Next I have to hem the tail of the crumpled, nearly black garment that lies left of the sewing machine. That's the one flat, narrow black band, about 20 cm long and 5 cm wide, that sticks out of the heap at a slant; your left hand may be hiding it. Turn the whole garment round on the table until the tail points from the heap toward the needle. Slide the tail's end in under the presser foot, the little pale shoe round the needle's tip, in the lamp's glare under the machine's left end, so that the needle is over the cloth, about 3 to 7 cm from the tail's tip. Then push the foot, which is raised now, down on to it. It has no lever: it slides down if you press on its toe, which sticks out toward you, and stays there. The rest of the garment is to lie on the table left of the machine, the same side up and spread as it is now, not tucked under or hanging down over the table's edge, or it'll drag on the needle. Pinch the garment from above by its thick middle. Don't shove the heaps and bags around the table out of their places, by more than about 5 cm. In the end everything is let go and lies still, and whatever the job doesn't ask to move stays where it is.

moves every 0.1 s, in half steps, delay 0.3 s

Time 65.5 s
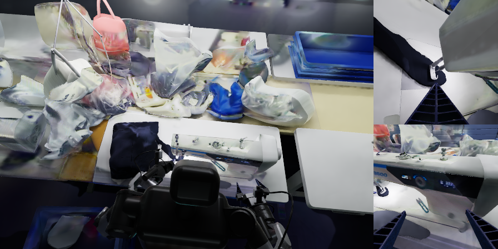C559 R578798345481527595598501519104e585736224 L482843392549550571581444483000e411790290

L504502507
L505502509
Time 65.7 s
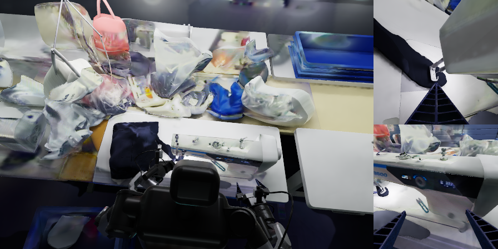C559 R578798345481527595598501519104e585736224 L482843393549550571581445483000e411790290

L507502508
L506502506
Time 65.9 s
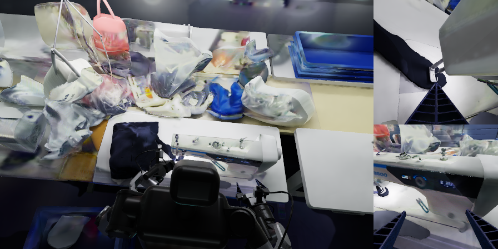C559 R578798345481527595598501519104e585736224 L483843394549550571581445483000e412790291

L506502506
L505502509
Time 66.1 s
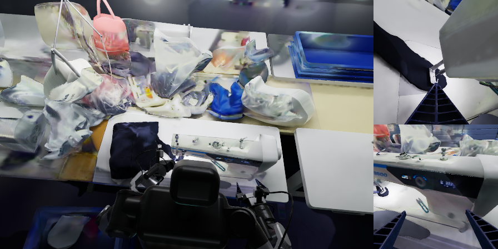C559 R578798345481527595598501519104e585736224 L483844394549550571581445483000e412791292

L505502509
L504504505
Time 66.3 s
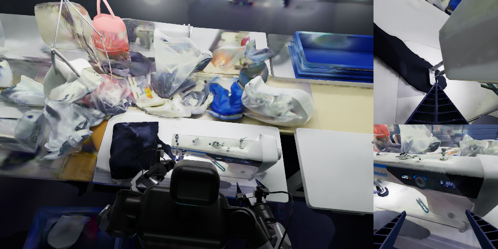C559 R578798345481527595598501519104e585736224 L483844395549550571581445483000e413791293

L503508501
L502506499
